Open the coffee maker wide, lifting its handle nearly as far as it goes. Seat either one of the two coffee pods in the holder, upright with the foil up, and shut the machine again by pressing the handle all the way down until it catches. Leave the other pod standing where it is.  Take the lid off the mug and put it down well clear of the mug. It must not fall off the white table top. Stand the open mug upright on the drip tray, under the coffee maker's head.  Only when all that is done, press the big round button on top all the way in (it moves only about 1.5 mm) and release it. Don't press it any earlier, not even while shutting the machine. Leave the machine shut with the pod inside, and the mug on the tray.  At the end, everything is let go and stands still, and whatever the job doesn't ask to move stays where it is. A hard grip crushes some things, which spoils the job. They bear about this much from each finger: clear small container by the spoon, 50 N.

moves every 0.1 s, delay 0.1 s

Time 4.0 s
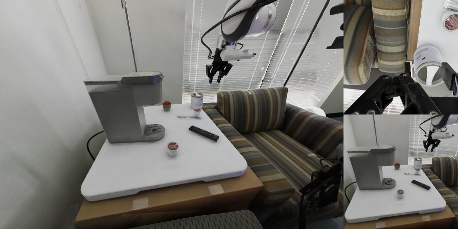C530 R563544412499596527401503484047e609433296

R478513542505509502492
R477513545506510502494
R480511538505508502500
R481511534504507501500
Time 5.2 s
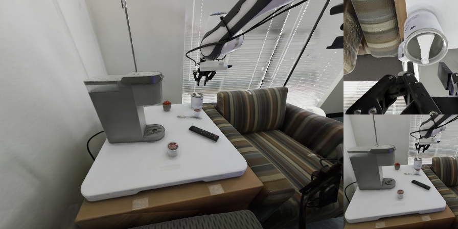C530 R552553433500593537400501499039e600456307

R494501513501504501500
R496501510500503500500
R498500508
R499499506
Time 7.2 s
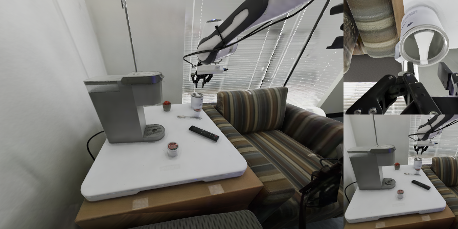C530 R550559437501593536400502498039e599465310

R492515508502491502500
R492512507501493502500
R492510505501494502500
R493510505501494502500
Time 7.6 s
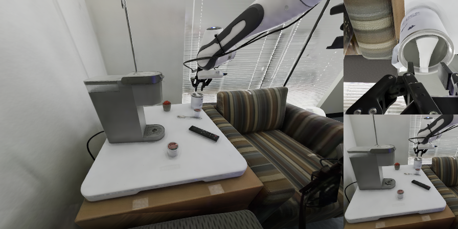C530 R550564439499593536400502492039e600470312

R493510504501494502500
R493509504502494502500
R493509505502495502500
R494507504502495502500
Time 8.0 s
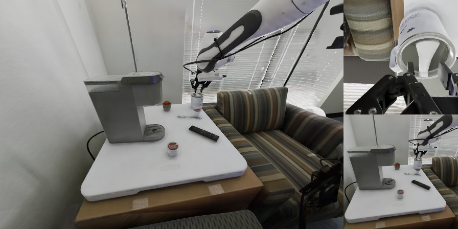C530 R549567439498593536400502490039e601473313

R494504504501496502500
R495501504501496502500
R495500503501496502500
R495499502501496501500
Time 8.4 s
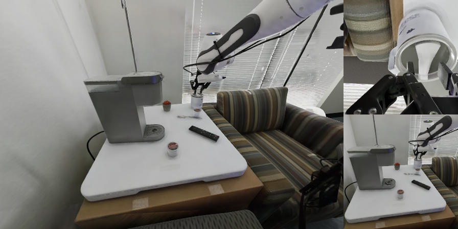C530 R549569440497593536401501490039e601474313

R495500502501496501500
R496500502501497501500
R498500502
hold
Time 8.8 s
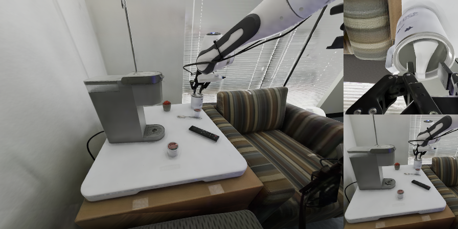C530 R548569440496593537401501487039e601475314

hold
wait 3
R500504499
R500508499
R500512499
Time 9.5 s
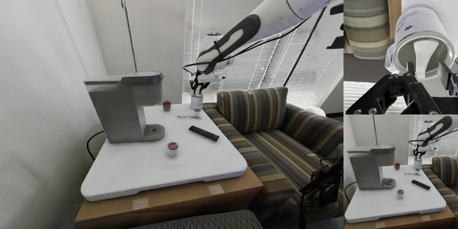C530 R548569440495593537401500486039e601475314

R500514500
R500510500500500500461
R500505501500500500461
R500501502500501500463
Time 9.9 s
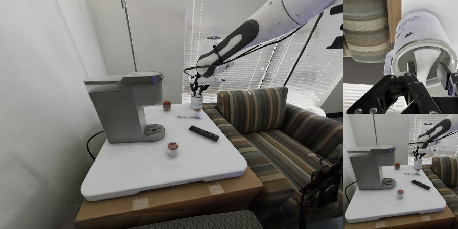C530 R548572440495593537401501486037e601477314

R501502500500501500472
R500502500500501500475
R501502500500501500475
R501502500500501500475
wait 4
R501484500
R501467500
R501467499
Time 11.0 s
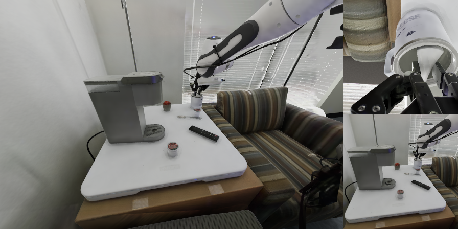C530 R548572440495593537401500486025e601477314

R501469498
R503476496
R505485494
R505490492498500498490
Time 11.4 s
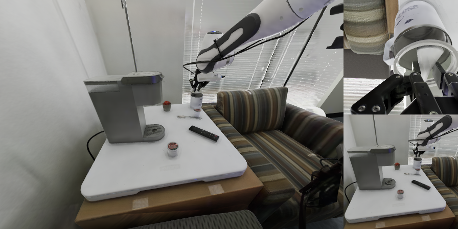C530 R546566442494592539401499486025e601475314

R505493492
R505495493
R503498494
R502500496
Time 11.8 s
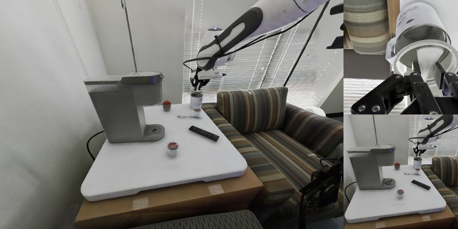C530 R547564441494592538401499487025e601472313

R501501498
hold
R500501502
R500500503
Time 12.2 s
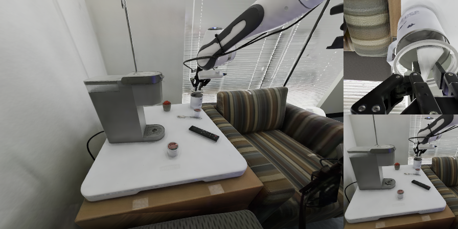C530 R548564439495593537401500487025e601470313

R500500503
R499500503
R499500503
R499500503
R499500503
R499500503
R497500488500498501490
R495500473500497501490
R494500457500496500490
R495499457499497500490
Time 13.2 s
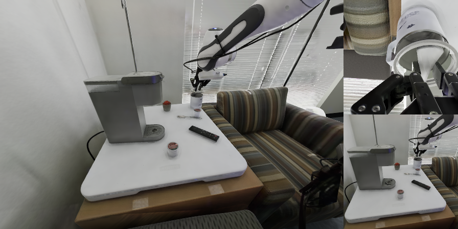C530 R547564438495592538401501484025e600468312

R497497450498496500490
R501496447498496500490
R503496443498496500490
R504496451498497500490
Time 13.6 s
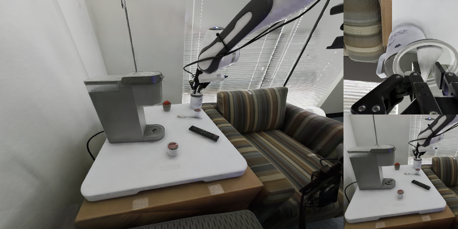C530 R544565427493592538402501480025e598459307

R503496449498497500490
R502495447499496500490
R501496444499496500490
R502496452499497500490
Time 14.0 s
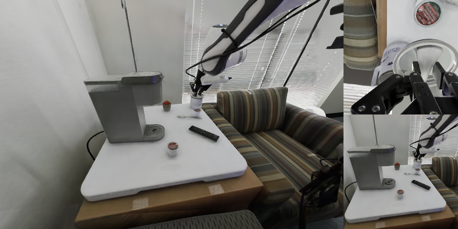C530 R542565414492593537403501476025e597450301

R503495452499497501490
R504494451500497501490
R503495448500496501490
R503495456
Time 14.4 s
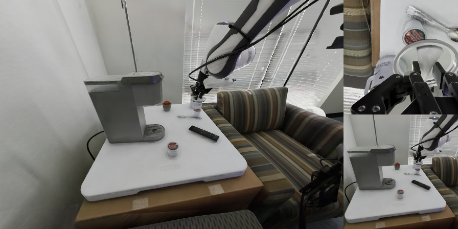C530 R541565402490593536404501471025e597443296

R503494454499497500490
R503494454500497500490
R502494450500497500490
R502494458
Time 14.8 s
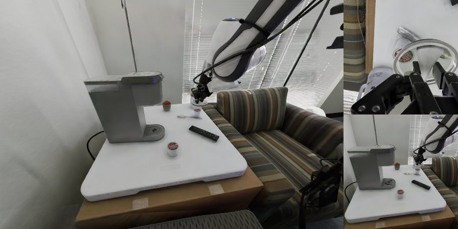C530 R539565389488593535406501466025e597437290

R501494457500499501490
R501493456500499501490
R501494452500498501490
R502494460
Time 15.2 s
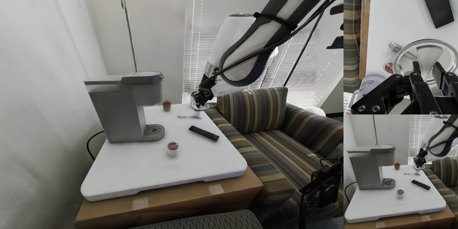C530 R538565377487593535408502461025e597433284

R501494459500499502490
R501493458500499502490
R500493453500499502490
R501493461
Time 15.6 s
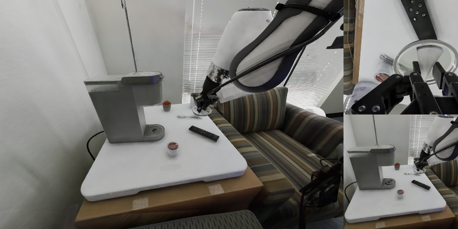C530 R537565365486593534409501457025e596429279

R500493459500499502490
R500493459500499502490
R500494455500498501490
R500494463
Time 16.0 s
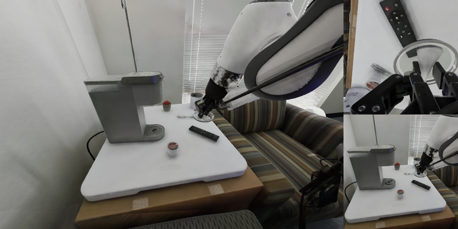C530 R535565352484593533411501454025e596426272

R499499462500499502490
R499503461500498502490
R499507458500497502490
R499505467
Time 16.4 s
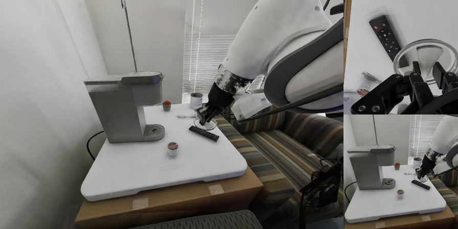C530 R534567340483593532414502450025e595424266

R499513472
R499522477500501502490
R499531478
R498529484
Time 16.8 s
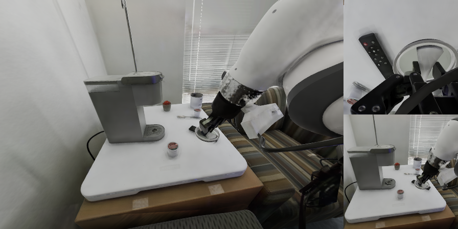C530 R534571330482593531415501447025e593425263

R497535490
R495537496501503502490
R495537500501503502490
R494533503501503502490
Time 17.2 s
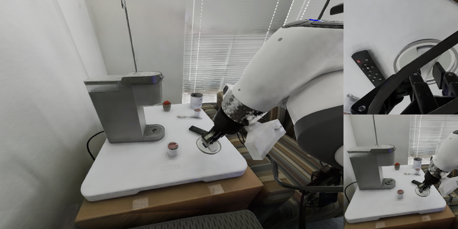C530 R534580325482593531416502445025e587430262

R492530505500504503490
R492525507500504503490
R492521508500504503490
R493518508500504503490
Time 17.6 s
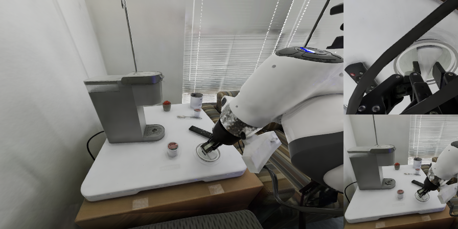C530 R535587324482593532417502445025e582436264

R493515507500504503490
R493514506500504503490
R493513505500504503490
R493513505500505503490
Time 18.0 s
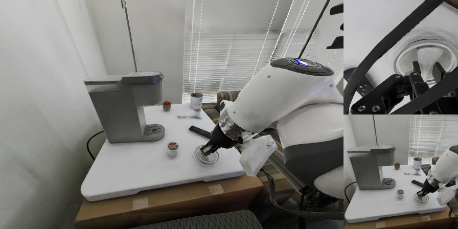C530 R534591324481593532417502445025e580439265

R494512505499505503490
R494510506499504502490
R494507506499504502490
R494505506500504503490
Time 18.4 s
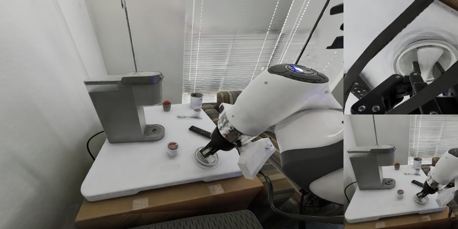C530 R534593324482593532416502445025e579441265

R494505505500504502490
R495505504500504502490
R495504504500503502490
R497503503
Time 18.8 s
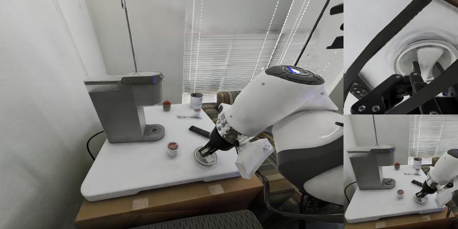C530 R533594325481593532415501447025e579442266

R499502502
hold
hold
hold
